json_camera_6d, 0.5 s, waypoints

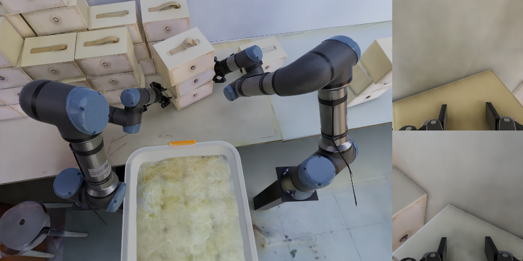R 63 -305 1256, -67 14 73, 42 88 22, 49. L -153 -192 1211, 39 -19 90, -48 -88 2, 48. Camera 1076, -2 -42 -91
{"right": {"position": [0.063, -0.305, 1.256], "rotation": [0.614, -0.451, 0.647, 0.420, 0.881, 0.216], "gripper": 0.049}, "left": {"position": [-0.153, -0.192, 1.211], "rotation": [-0.789, 0.438, 0.431, -0.477, -0.879, 0.021], "gripper": 0.048}}

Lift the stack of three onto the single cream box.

{"right": {"position": [0.060, -0.303, 1.254], "rotation": [0.615, -0.450, 0.648, 0.420, 0.882, 0.214], "gripper": 0.048}, "left": {"position": [-0.150, -0.195, 1.210], "rotation": [-0.791, 0.435, 0.431, -0.473, -0.881, 0.022], "gripper": 0.048}}
